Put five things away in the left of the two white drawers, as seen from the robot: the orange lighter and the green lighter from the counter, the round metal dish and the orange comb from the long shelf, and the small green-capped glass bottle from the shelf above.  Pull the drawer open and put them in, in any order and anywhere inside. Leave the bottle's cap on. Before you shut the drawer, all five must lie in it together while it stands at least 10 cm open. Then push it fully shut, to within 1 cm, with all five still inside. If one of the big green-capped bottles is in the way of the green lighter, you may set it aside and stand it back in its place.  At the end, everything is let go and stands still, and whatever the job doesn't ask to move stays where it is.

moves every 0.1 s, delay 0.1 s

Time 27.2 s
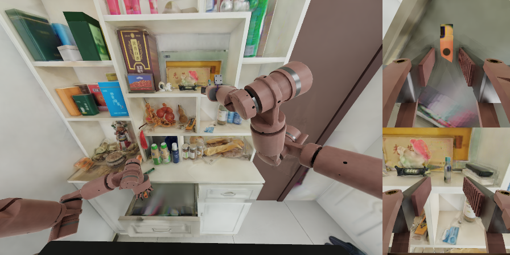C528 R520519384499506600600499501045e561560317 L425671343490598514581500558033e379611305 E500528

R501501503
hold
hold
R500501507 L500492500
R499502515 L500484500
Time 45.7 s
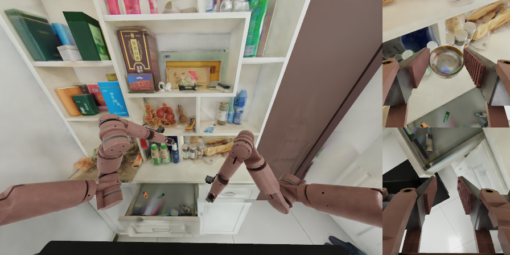C528 R517637325479597512550500587030e576603304 L465592372534569564587503450046e411593317 E500528

L493557462494533502490
L491557462496533500490
L492557462497533498490
L492557462498532496490
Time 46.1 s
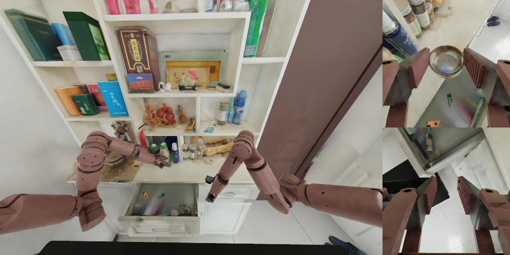C528 R517637325479597512550500587030e576603304 L464615355559573534549501413046e391609306 E500528

L491558462498532495490
L490558463499530493490
L492557465500528491490
L494560471500522493490
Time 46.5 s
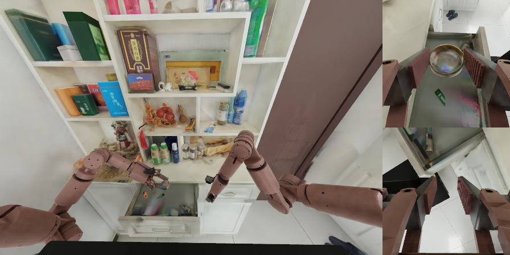C528 R517637325479597512550500587030e576603304 L461639339575567500500500400046e373618291 E500528

L495563480500514494490
L498554489499507497490
L500544497
L501528500
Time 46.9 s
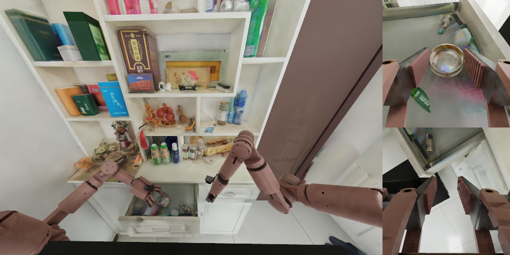C528 R517637325479597512550500587030e576603304 L459664332578562486482501402046e371620285 E500528

L500516499
L500506500500500500514
L500501500500500500514
L500500500500500500512
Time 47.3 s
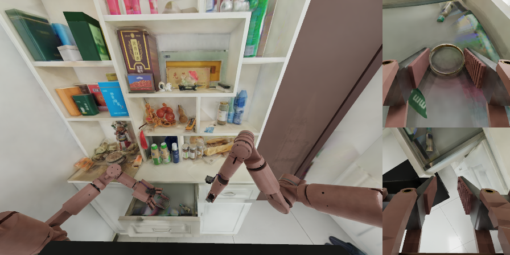C528 R517637325479597512550500587030e576603304 L459670332578561486482500402051e372621284 E500528

hold
hold
hold
L500491500
L500482500
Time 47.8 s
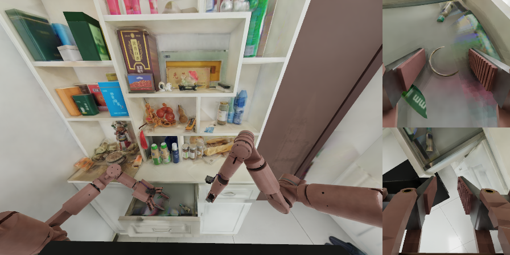C528 R517637325479597512550500587030e576603304 L459669332578561486482500402058e372621284 E500528

L498469500502498500500
L496460499503496499500
L486470495509488496493
L477482493515480494493
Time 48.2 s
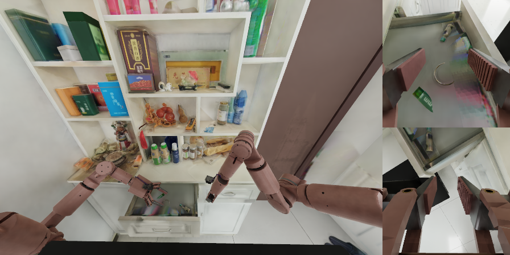C528 R517637325479597512550500587030e576603304 L458656332579560494488506401057e370621277 E500528

L470494486516475493487
L466499484518472493491
L466503478516469491484
L468505473513469490489
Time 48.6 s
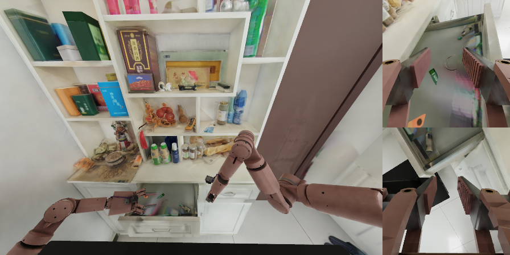C528 R517637325479597512550500587030e576603304 L446651329579546540527533410042e374622233 E500528

L477507458500470487479
L488508443489475484485
L500510443483483484482e517444451
L508514447478489485490e506455468
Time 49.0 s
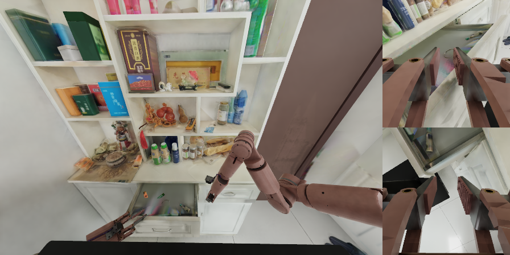C528 R517637325479597512550500587030e576603304 L438652311564532570566522429017e391601195 E500528

L509524469485494490493
L504535492494497496500
L501530502
L500522505e486515510
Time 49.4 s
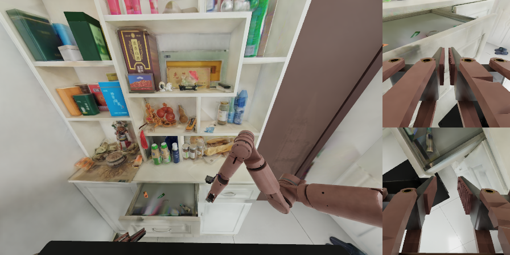C528 R517637325479597512550500587030e576603304 L441663300563537569574500432005e392594190 E500528

L501511503e488508506
L501502500
hold
hold
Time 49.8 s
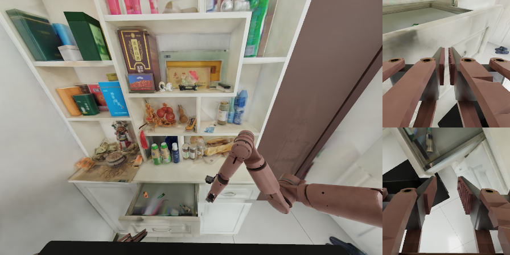C528 R517637325479597512550500587030e576603304 L441668301563537569574500433005e388598192 E500528

hold
L501500507
L502500514
L502499518
L501499521
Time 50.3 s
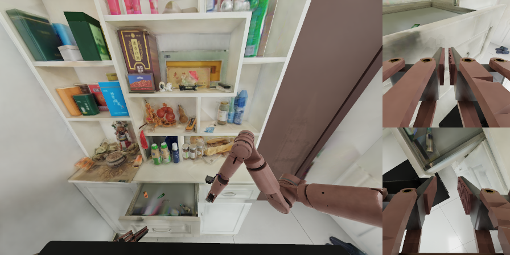C528 R517637325479597512550500587030e576603304 L441668305562537569574500433005e388600194 E500528

L500499528
L500499534
L501499539
L501499543e499527531
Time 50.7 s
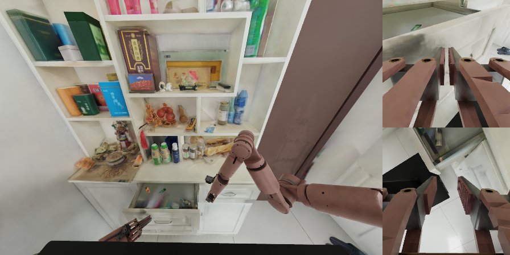C528 R517637325479597512550500587030e576603304 L441668317563538568574500432005e389608202 E500528

L500498545e497526533
L501498543
L501498543
L501498545
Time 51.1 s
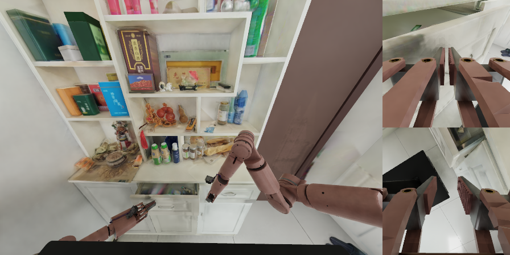C528 R517637325479597512550500587030e576603304 L442668335563538568574500432005e389618215 E500528

L500499538
L500498533
L500498526
L500498519
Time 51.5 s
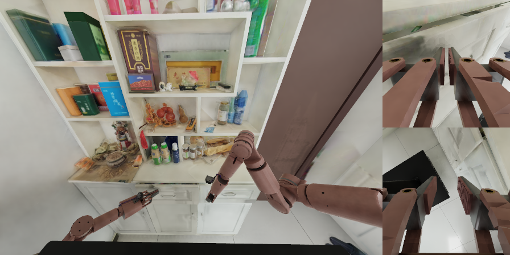C528 R517637325479597512550500587030e576603304 L442668351563537569574500432005e390625229 E500528

L500499513
L500500509
L500500505
hold
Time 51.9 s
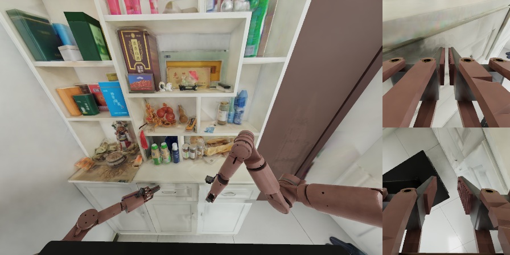C528 R517637325479597512550500587030e576603304 L442667356563537569574501432005e390626233 E500528

hold
hold
L500499494500500500508
L499498488500500500508
L498497480499500500521
